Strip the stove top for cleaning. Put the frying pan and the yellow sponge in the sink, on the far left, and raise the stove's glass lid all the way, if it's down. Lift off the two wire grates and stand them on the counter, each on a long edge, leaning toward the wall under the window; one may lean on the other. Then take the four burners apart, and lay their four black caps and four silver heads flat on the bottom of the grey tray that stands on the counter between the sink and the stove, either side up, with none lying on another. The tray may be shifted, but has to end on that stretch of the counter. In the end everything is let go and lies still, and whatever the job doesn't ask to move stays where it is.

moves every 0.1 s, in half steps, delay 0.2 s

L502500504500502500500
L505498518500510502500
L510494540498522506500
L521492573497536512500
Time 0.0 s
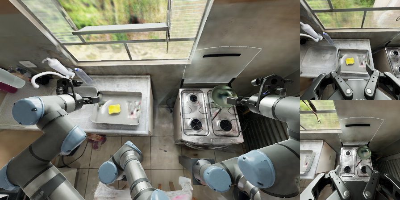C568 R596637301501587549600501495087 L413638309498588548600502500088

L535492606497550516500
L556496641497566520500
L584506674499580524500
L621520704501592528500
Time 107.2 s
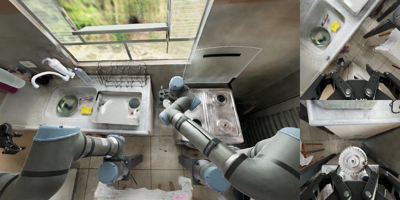C568 R524716326500600500506500600084 L297675256500600500561500421088

R230510454
R296510457
R261514433
R254518415
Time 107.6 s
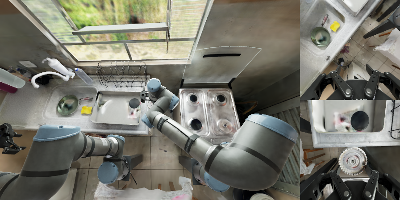C568 R494717324500600500507500600084 L297675256500600500561500421088

R303516427
R317518422500502500490
R361516434
R404512450
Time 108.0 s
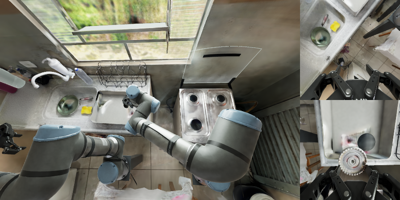C568 R467718317500600500507500600084 L297675256500600500561500421088

R441508467
R469504481
R484504489
R492502494
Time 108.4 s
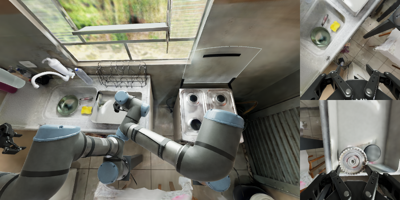C568 R454719310500600500508500600084 L297675256500600500561500421088

R496502496
hold
hold
hold
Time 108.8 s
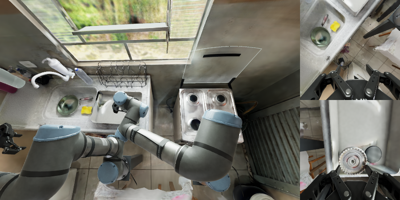C568 R452720310500600500508500600084 L297675256500600500561500421088

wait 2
R502512500
R502524500
R502532500
R500540500
R500544502
R500544502
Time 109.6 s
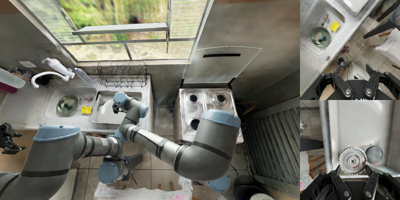C568 R452722309500600500508500600084 L297675256500600500561500421088

R500546500
R502546500
R502544500
R502546500
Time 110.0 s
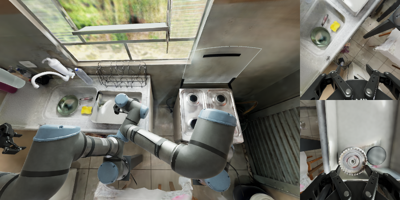C568 R452727309500600500508500600084 L297675256500600500561500421088

R502546500
R500546500
R500546500
R500548500
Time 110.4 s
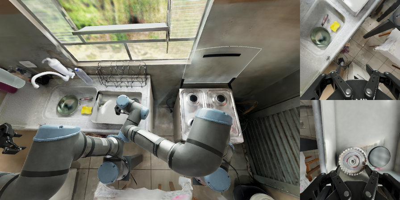C568 R452732309500600500508500600084 L297675256500600500561500421088

R500544500
R502532500500500500514
R502520500
R502512500
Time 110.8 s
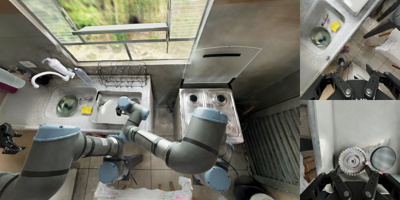C568 R452738309500600500508500600084 L297675256500600500561500421088

R500506502
hold
hold
hold
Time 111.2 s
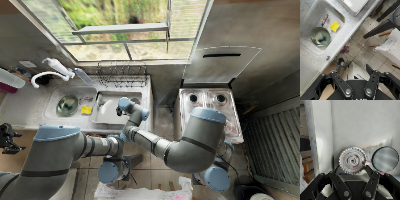C568 R452740309500600500508500600087 L297675256500600500561500421088

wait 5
R500480498
R500460498
R504428498
R506398500
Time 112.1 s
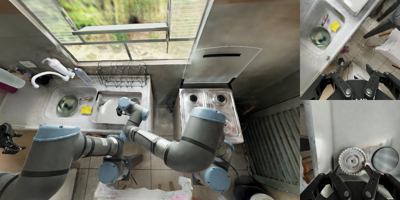C568 R452740310500600500508500600087 L297675256500600500561500421088

R524386505
R544382508
R558400513
R563416513
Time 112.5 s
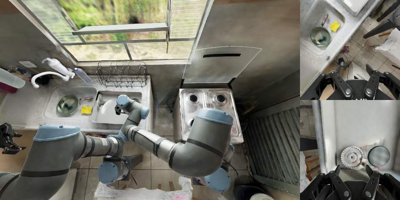C568 R453729310500600500508500600087 L297675256500600500561500421088

R550444510
R536466506
R522482503
R512490501
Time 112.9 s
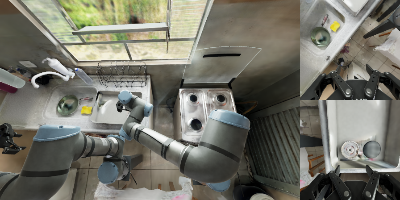C568 R460719311500600500508500600087 L297675256500600500561500421088

R508496498
R504498498
hold
hold
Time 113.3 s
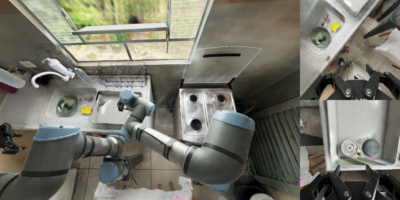C568 R462717312500600500508500600087 L297675256500600500561500421088

hold
R506502508
R525508531
R557516565
R597528606
R646540645
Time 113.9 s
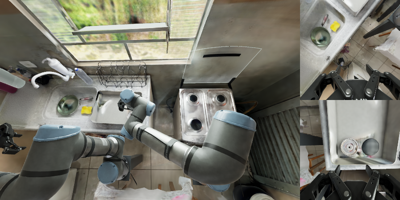C568 R463717313500600500508500600087 L297675256500600500561500421088

R696550675500498500500
R666542643
R705548653
R747556659
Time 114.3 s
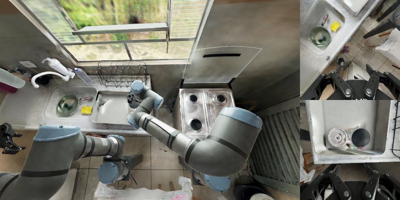C568 R478721328500600500507500600087 L297675256500600500561500421088

R707546627
R756554633
R694542593
R752550599500498500500
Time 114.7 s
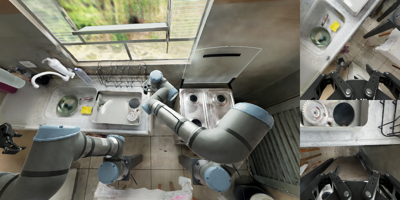C568 R504726346500600500507500600087 L297675256500600500561500421088

R695540571
R757550573
R700540551
R762550550
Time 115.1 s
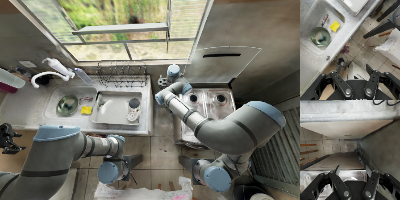C568 R531731358500600500506500600087 L297675256500600500561500421088

R705540533
R763548524
R704538513
R756548499500498500500
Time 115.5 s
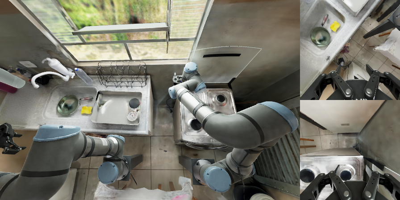C568 R559736364500600500506500600087 L297675256500600500561500421088

R793554481
R741546479
R764550460
R765550442
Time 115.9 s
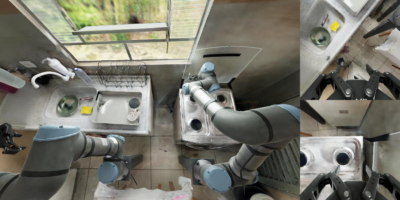C568 R589741365500600500505500600087 L297675256500600500561500421088

R708540449
R707540439498498500500
R689536434
R669534435
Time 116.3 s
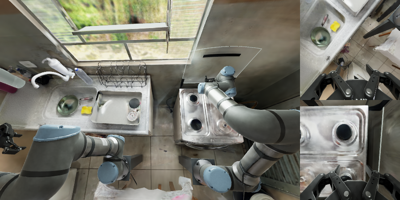C568 R619747360500600500505500600087 L297675256500600500561500421088

R635528444
R590520460
R553514476
R529510487
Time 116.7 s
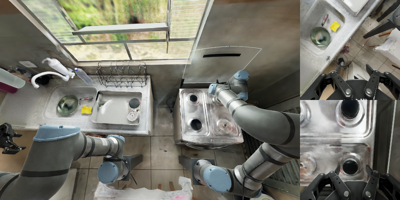C568 R639750352500600500504500600087 L297675256500600500561500421088

R514506495
R506506498
R504504498
R502504500
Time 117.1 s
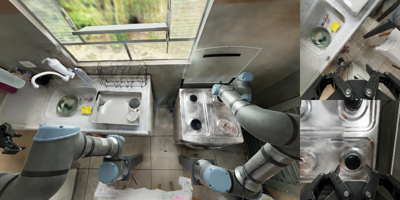C568 R644751350500600500504500600087 L297675256500600500561500421088

hold
hold
hold
hold
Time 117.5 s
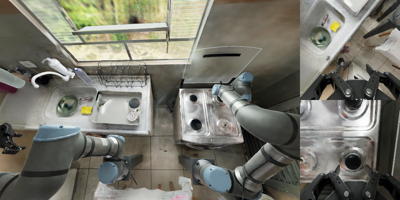C568 R644752350500600499504501600087 L297675256500600500561500421088

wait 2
R498510502
R498522502
R498526502
R498534500
R498540500
R498536498
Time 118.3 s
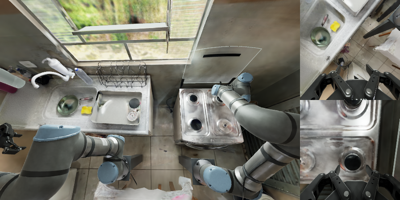C568 R644753350500600500504500600087 L297675256500600500561500421088

R498540500
R498542500
R498536498
R498526498
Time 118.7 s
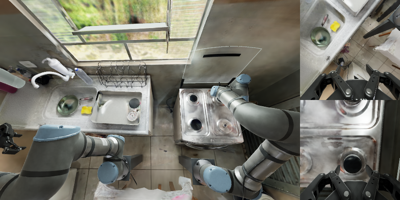C568 R644758351500600500504500600087 L297675256500600500561500421088

R498518498
R498510498500500500460
R498506498500500500460
R500504498500500500460
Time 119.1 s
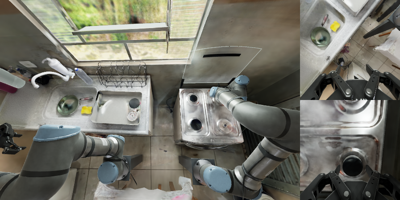C568 R644761351500600500504500600087 L297675256500600500561500421088

hold
R500502498500500500460
R500502498500500500460
R500502498500500500460
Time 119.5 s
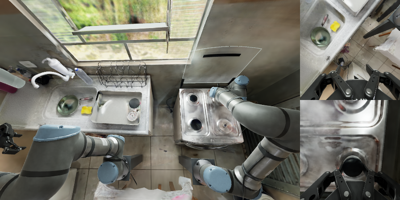C568 R644761351500600500504500600069 L297675256500600500561500421088

R500502498500500500460
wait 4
R498476496
R498450496
R470418493498494500490
R444390492500488500490
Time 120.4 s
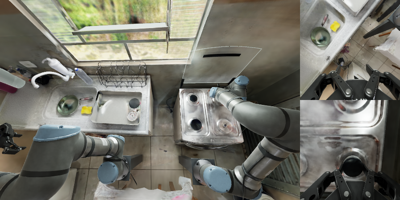C568 R644761350500600500504500600069 L297675256500600500561500421088

R411382484500480500490
R383382479500474500490
R365386474500470500490
R355390472500466500490
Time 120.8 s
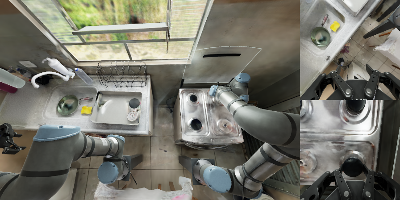C568 R638750349500600500500500600069 L297675256500600500561500421088

R387416477500474500490
R385418477500474500490
R381416477500474500490
R369408474500470500490
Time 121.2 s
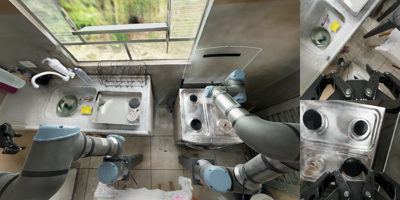C568 R622738347500600499488501599069 L297675256500600500561500421088

R357400472502468500490
R351396471502466500490
R387420477502474500490
R385420477500474500490
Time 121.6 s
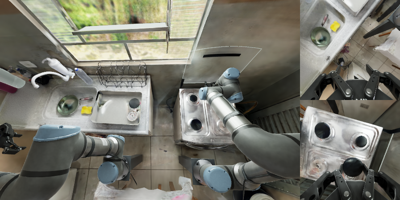C568 R607728344500600500476501597069 L297675256500600500561500421088

R383418475500474500490
R371410474500472500490
R375414474500472500490
R385418479500474500490
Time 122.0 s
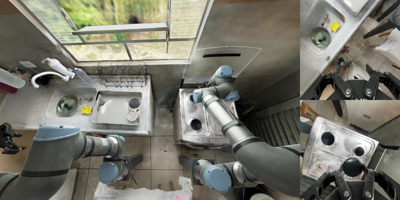C568 R592718341500600500465500594069 L297675256500600500561500421088

R417440484500482500490
R446460490500488500490
R470476495500494500490
R486484497
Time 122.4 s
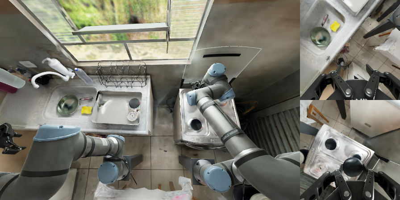C568 R579709338500600499455501589069 L297675256500600500561500421088

R494490500
R498492500
R498494500
R500496500
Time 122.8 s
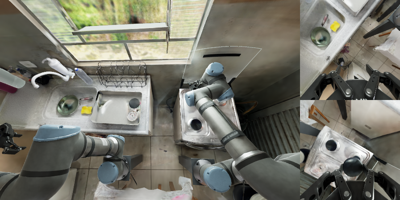C568 R576707338500600499454501589069 L297675256500600500561500421088

hold
hold
hold
hold
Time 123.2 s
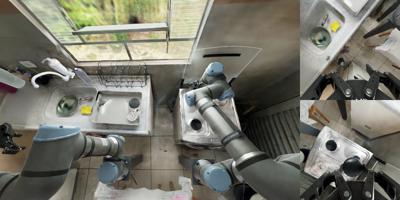C568 R576706338500600499454501589069 L297675256500600500561500421088

hold
R492500508500498500490
R467496527500492500490
R424492555500482500490
R370490586500472500490
R311488612500460500490
R252492629500450500490
R291496603500458500490
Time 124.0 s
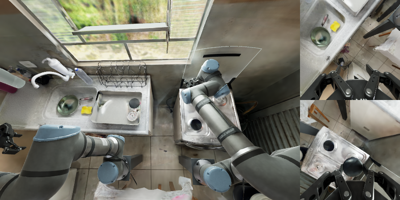C568 R568705344500600500448500586069 L297675256500600500561500421088

R249500601500452500490
R311504570500464500490
R257510569500456500490
R201520561500446500490
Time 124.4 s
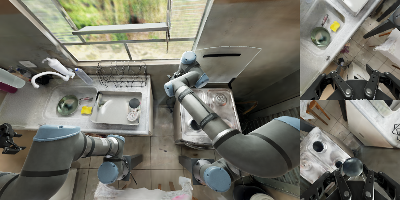C568 R541704358500600500433500574069 L297675256500600500561500421088

R248518545498454500490
R196528531498446500490
R273524514498460500490
R226536496500454500490
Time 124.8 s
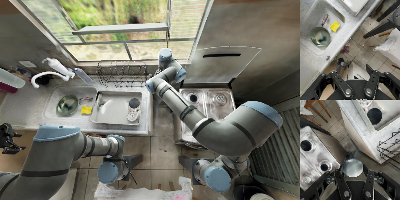C568 R511705366500600500420500560069 L297675256500600500561500421088

R292530491500464500490
R243542471500456500490
R303534471500466498490
R260546449500458498490
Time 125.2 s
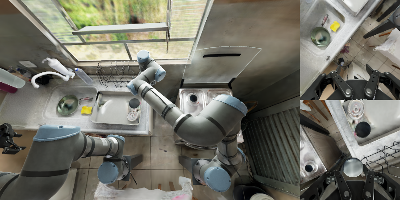C568 R481708367500600500411500545069 L297675256500600500561500421088

R237554426500454498490
R287546437500462500490
R279552418498460500490
R294552413498464500490
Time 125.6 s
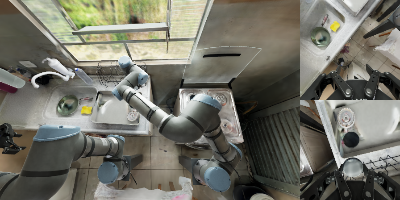C568 R453713362500600500404500529069 L297675256500600500561500421087

R312552412498466500490
R349544423500472500490
R398532445500480500490
R441522465500488498490
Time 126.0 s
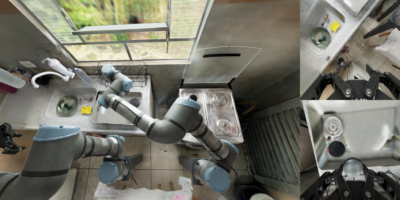C568 R428718352500600500401500514069 L297675256500600500561500421087

R469514481500494498490
R486510489
R494506494
R496506496
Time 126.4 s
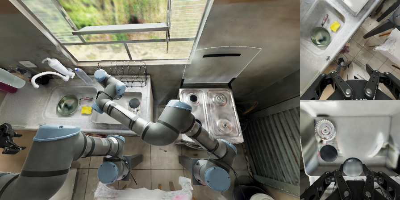C568 R418721347500600500400500508069 L297675256500600500561500421087

R498504498
R500504498
hold
hold
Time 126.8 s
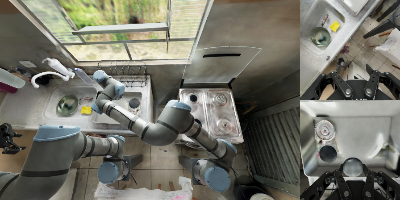C568 R418721347500600500400500508069 L297675256500600500561500421087

hold
R502512500
R500522502
R500528502
R500536502
R500544500
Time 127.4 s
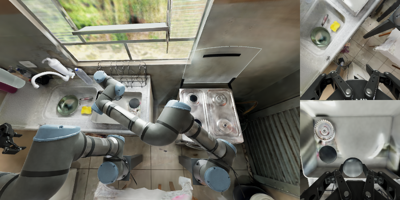C568 R418723347501600500400501508069 L297675256500600500561500421087

R500544500
R500546500
R500546500
R500544500
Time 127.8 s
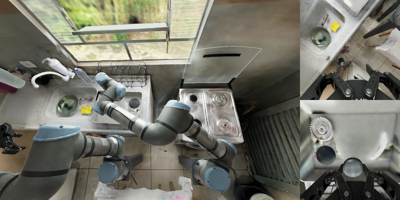C568 R418728347500600500400500508069 L297675256500600500561500421087

R500544500
R500546500
R500544500
R500546500
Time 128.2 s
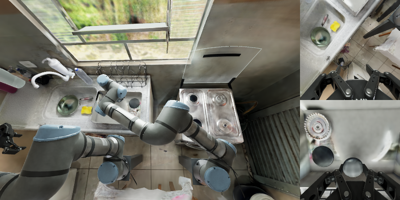C568 R418733346500600500400500508069 L297675256500600500561500421087

R502546500
R500542500
R500532500500500500514
R500520500500500500511
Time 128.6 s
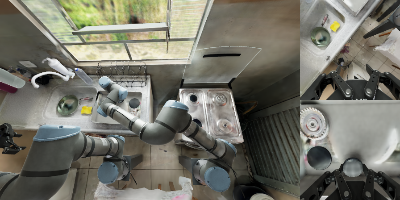C568 R418738346500600500400500508069 L297675256500600500561500421087

R500512500500500500511
R500506500500500500511
R500502500500500500510
hold
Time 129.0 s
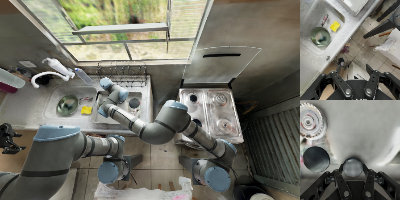C568 R418741346501600500400501508076 L297675256500600500561500421087

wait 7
R500472500
R500444500
R512402497500502500507
R524362493500506502507
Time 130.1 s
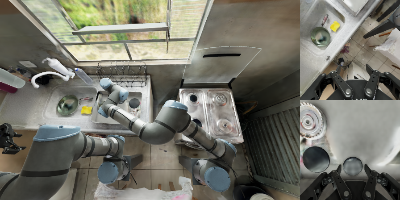C568 R418741346501600500400501508080 L297675256500600500561500421087

R561352479500514502507
R594354468500520502507
R585392470500518500500
R604402463500522500500
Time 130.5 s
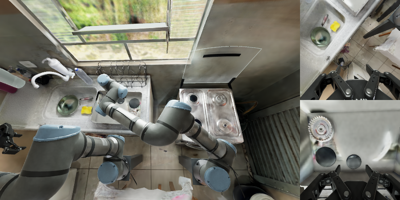C568 R421728345501600500401501510086 L297675256500600500561500421087

R616406459500524500500
R632400454500528500500
R644394448500530502500
R614416459500524502500
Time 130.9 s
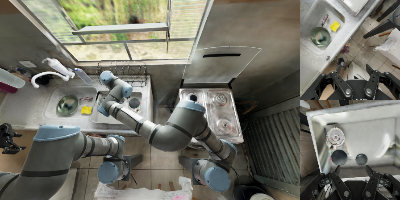C568 R433716341501600500402501519087 L297675256500600500561500421087

R618414457502524502500
R622412455502526500500
R634404452502528500500
R646396448500532500500
